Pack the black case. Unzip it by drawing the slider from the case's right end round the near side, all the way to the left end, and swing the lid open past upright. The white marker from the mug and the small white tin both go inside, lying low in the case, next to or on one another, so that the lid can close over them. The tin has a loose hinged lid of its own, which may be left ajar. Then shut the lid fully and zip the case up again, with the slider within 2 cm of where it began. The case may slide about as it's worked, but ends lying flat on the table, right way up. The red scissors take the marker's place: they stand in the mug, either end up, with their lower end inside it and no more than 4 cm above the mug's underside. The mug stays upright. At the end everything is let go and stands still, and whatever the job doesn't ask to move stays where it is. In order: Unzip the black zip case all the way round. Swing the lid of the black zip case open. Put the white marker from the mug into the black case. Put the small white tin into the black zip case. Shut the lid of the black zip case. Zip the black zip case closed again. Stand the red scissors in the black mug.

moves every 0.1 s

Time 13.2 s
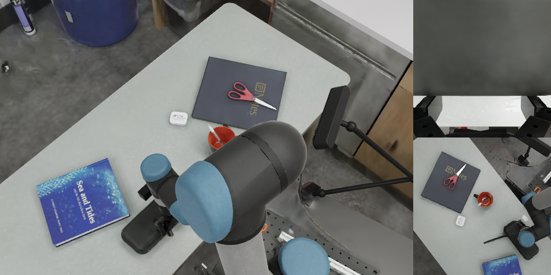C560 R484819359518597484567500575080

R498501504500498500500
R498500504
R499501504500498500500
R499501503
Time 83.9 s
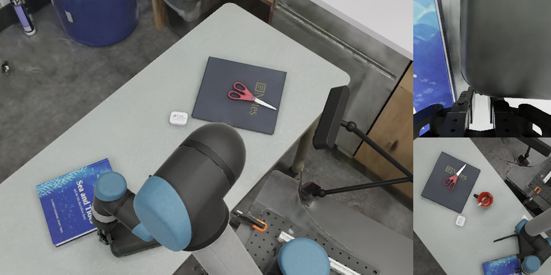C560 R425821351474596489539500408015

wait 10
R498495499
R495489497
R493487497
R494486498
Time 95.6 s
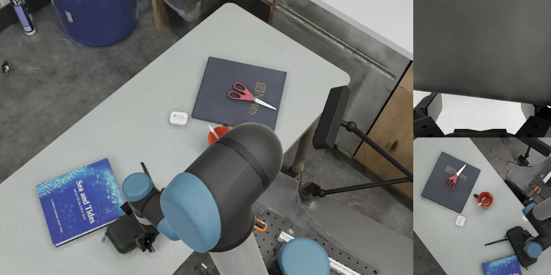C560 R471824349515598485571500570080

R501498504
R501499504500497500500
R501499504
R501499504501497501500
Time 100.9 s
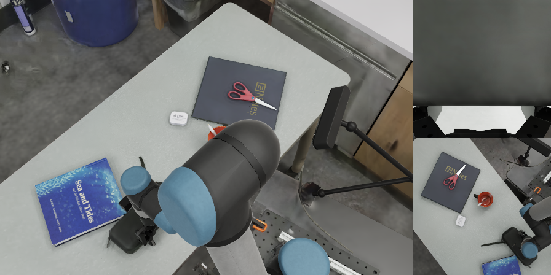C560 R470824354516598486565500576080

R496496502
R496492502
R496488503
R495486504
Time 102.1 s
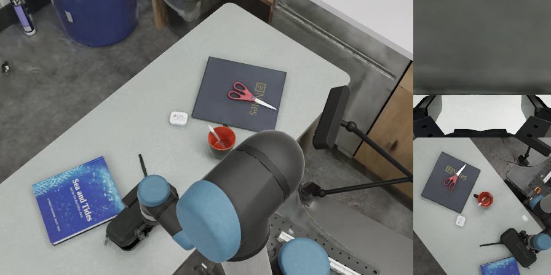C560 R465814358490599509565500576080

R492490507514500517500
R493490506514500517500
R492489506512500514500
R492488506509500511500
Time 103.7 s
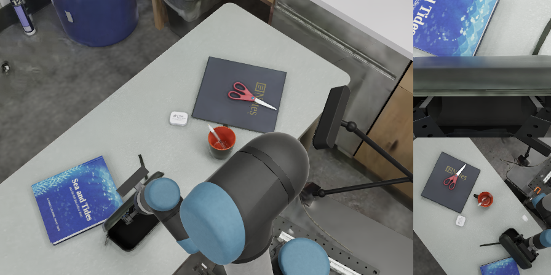C560 R454800368468591527565500576080

R490493507499500498500
R487491510498500498500
R490493508
R490494508499500499500
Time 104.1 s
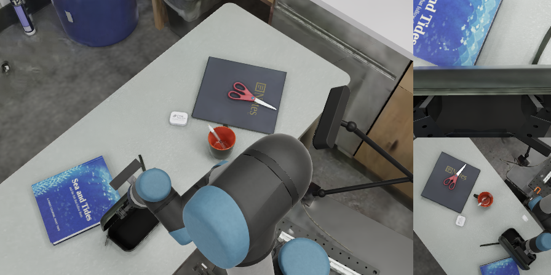C560 R451798371470592525565500576080

R490495508
R489495509499499499500
R491497508
R493498506
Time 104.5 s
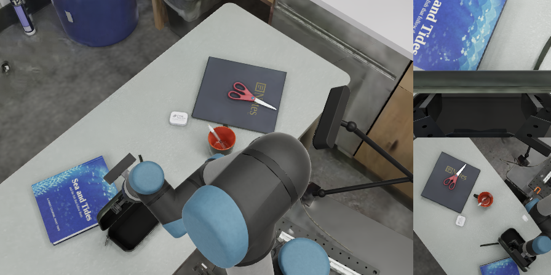C560 R447797374471592524565500576080

R493499505
R493500505
R493500505
R494500504
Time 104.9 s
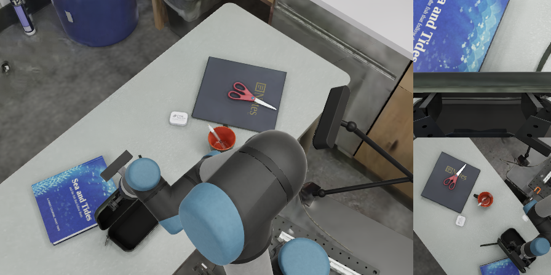C560 R445797376471592524565500576080

R495500504
R495500504
R496500503
R496500503
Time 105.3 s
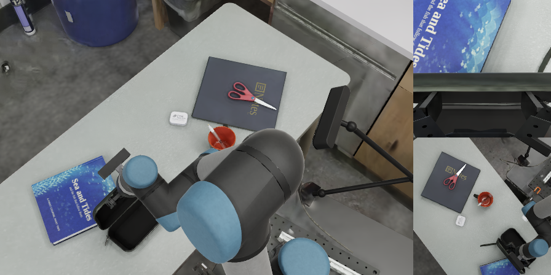C560 R443797377471592524565500576080

R496501502
R496501502
R497501502
R497501502
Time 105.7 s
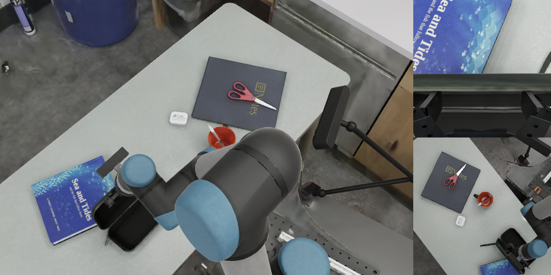C560 R442797378471592524565500576080

R498501502
R498501501
R498500501
R497500502
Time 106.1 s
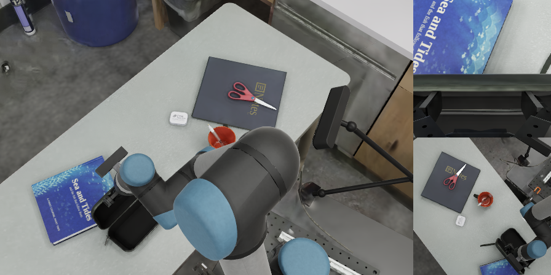C560 R441797378471592524565500576080

R497500502
R497501502
R498501501
R498501501
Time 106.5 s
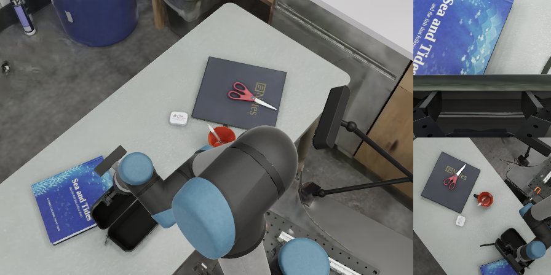C560 R441797379471592524565500576080

R498501501
R497501502
R498500501
hold
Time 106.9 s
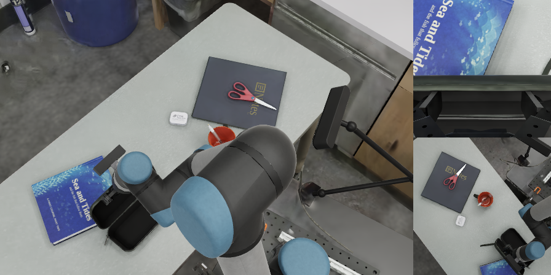C560 R440797380471593524565500576080

hold
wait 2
R504498496
R509496493
R513494491
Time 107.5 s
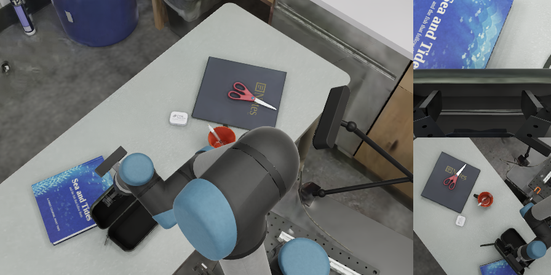C560 R442797378471593524565500576080

R513493491
R513494491
R513495497499500499460
R514496504499500498460
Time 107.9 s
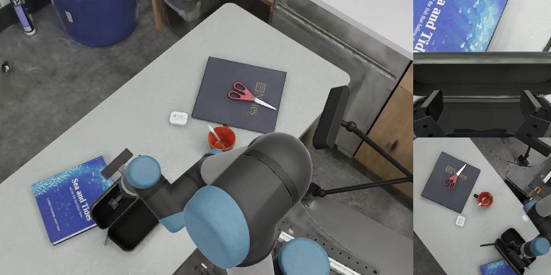C560 R446795376472593524565500576071

R515496509499500498460
R515496509499500499465
R515496508499500499479
R514497508499500499491
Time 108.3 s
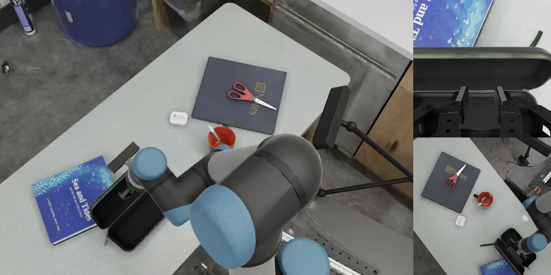C560 R451794379474594523565500576028

R514497508
R510498505
R510498505499500499500
R510498507
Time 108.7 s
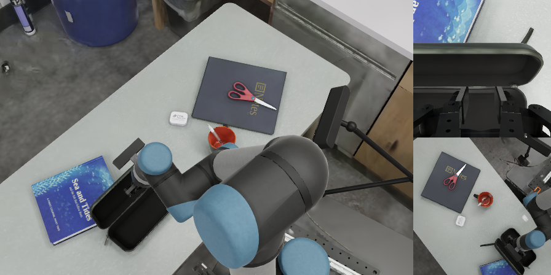C560 R455793382475594522565499576028

R513497511498499499500
R512497511
R513497511499499499500
R512497511499500499500
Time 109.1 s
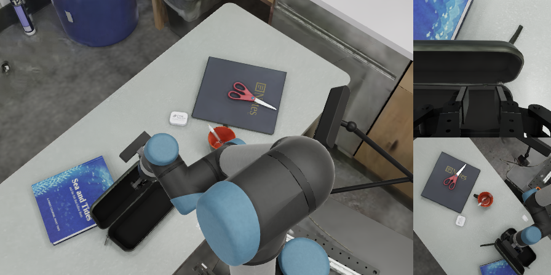C560 R460792386476595520564500577028

R513497511
R509497508
R509497508499500499500
R510497509
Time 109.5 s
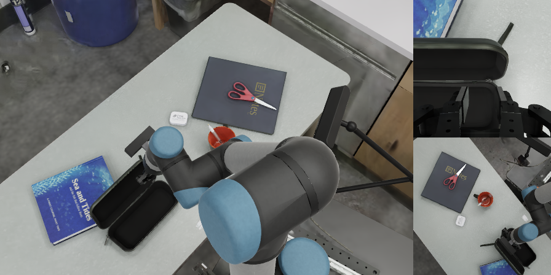C560 R463792389477595519564500577028

R513497512
R513497512499500499500
R512497511
R512497510499499498500
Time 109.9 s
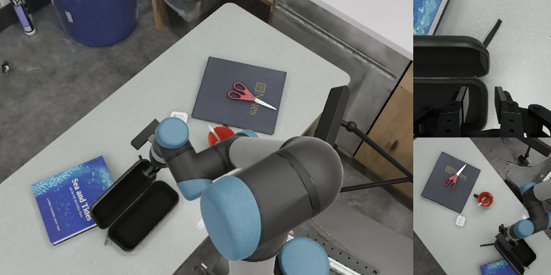C560 R468791393479596518564500577028

R512497511
R509497509
R509497509499500500500
R510496509
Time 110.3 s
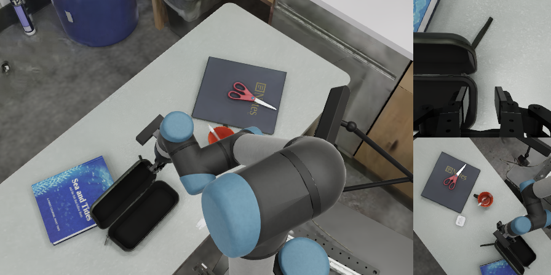C560 R471791396480597517563500577028

R513496512499500499500
R512496512
R512496512499500498500
R512496512
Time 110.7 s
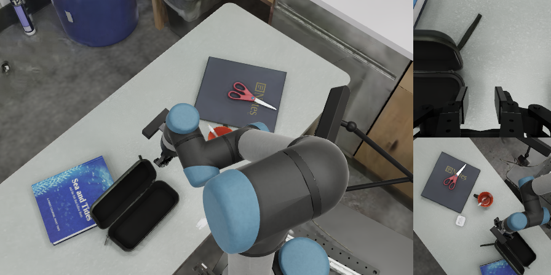C560 R476790400482597515563500578028

R512496512
R509497509500500500500
R509497509499499499500
R510496510
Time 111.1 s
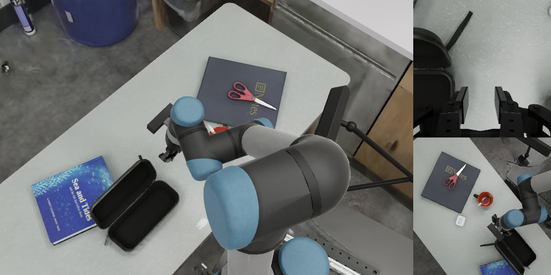C560 R479789404483598514563500578028

R513496512
R513496512499500499500
R512497512
R512496512
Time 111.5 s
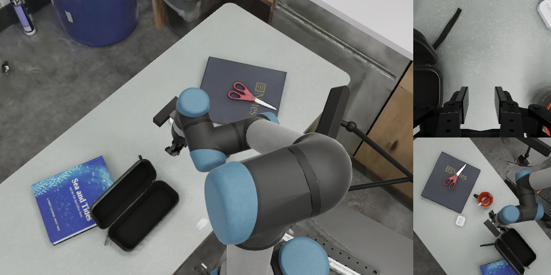C560 R484788408484598513562500578028

R513497512499500499500
R510498509
R509498509
R510498509500500499500
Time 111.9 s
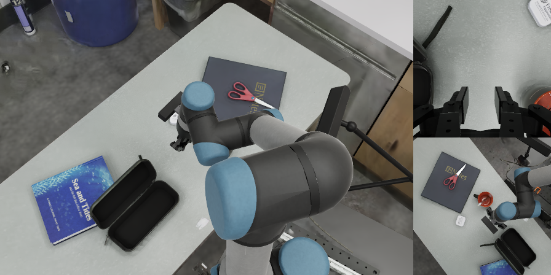C560 R487787411485598512562500578028

R512498512499500498500
R513498512
R513498512
R513498511499499499500
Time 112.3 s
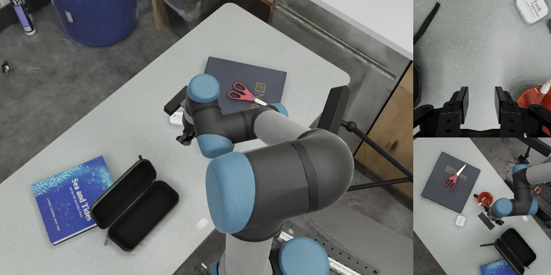C560 R492786415487599511562500578028

R512498511
R509499509
R510499509499500499500
R510498509
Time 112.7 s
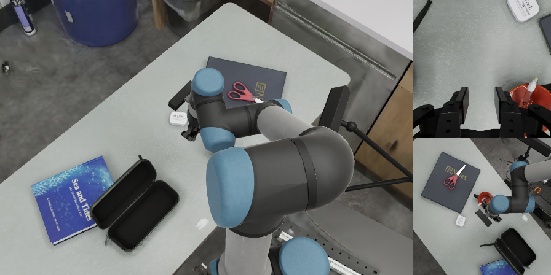C560 R495786418488599510562500579028

R513498511498500499500
R513498511
R513499512498500499500
R511499510
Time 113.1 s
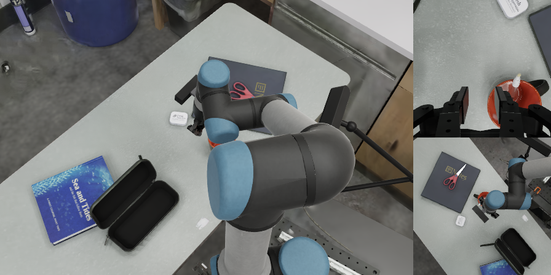C560 R500785422489599508561500579028

R510499510499500498500
R509499508
R507499506
R507500505
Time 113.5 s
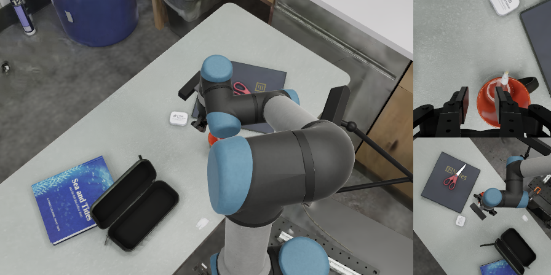C560 R502784425491599508561500579028

R506500506499500499500
R507499507
R506499506
R506499505
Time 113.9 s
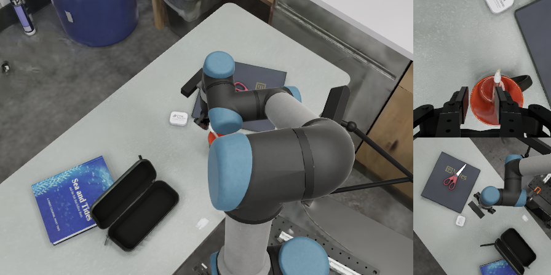C560 R504784427492599507561500579028

R505500504
R505500504
R504500503499500500500
R504500504
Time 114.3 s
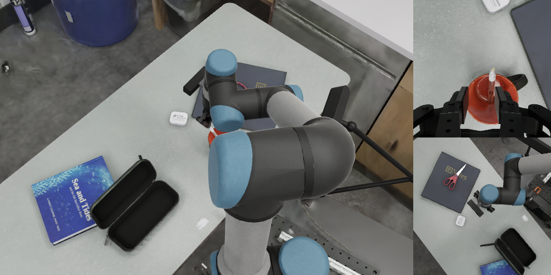C560 R506784428492599506561500579028

R503500503
R503500503
R503500502
R503500503500500499500
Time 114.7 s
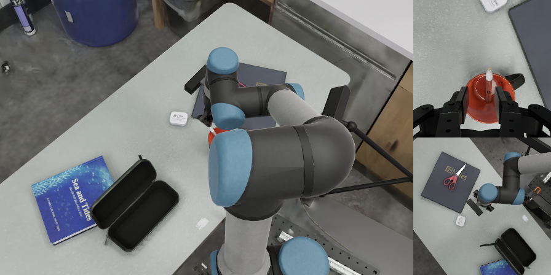C560 R507783429492599506561500579028

R503501502
R502501502
R502501502
R502500502
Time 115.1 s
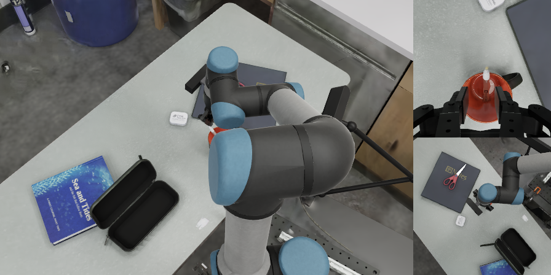C560 R507783430493600506561499579028

R503500502
R503500502499500500500
R503500503
R503500503
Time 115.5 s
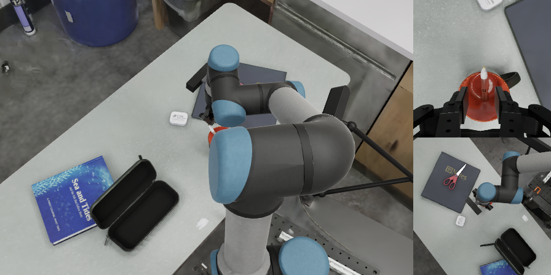C560 R508783430493600506561500579028

R502500502
hold
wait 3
R500506500
R500512501500499500500
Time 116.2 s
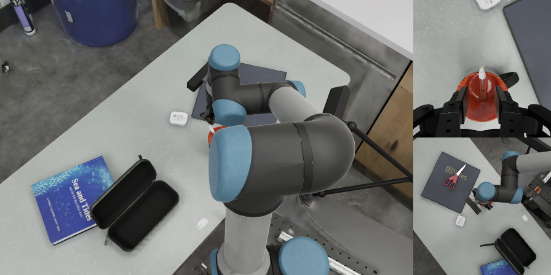C560 R509784431493600506561500579028

R499517501
R499517500
R499517499
R499513499
